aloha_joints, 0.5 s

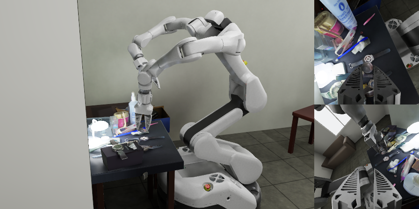R joints 100 -88 -170 -112 68 -36 62, 323 -169 259, -13 79 -60, 74 -32 -59, 52. L joints -46 26 121 -103 -33 34 -43, 454 1 83, 1 -16 -99, -87 49 -9, 41. Camera 973 1691 877, -32 -88 -34, -94 34 0
[-0.810, 0.449, 2.109, -1.795, -0.569, 0.587, -0.744, 0.34, 1.746, -1.541, -2.960, -1.955, 1.192, -0.636, 1.082, 0.43]

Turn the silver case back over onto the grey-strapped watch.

[-0.759, 0.291, 2.105, -1.673, -0.557, 0.677, -0.807, 0.31, 1.850, -1.538, -3.018, -1.972, 1.157, -0.679, 1.085, 0.45]
